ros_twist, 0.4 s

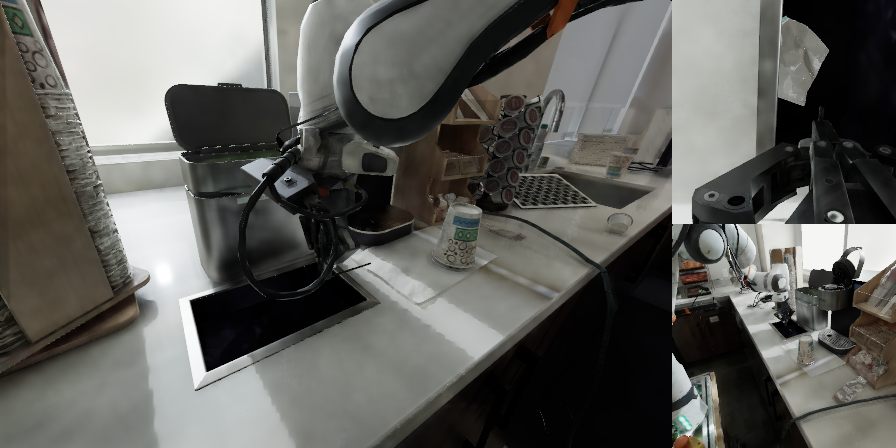R 566 292 62, 0 2 -100, 100 1 0, 2. Camera 265 487 313, 74 -53 -42, -57 -82 3

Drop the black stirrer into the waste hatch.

twist: {linear: {x: 0.044, y: 0.131, z: -0.022}, angular: {x: -0.09, y: -0.01, z: -0.01}}
gripper: {position: 0.000}
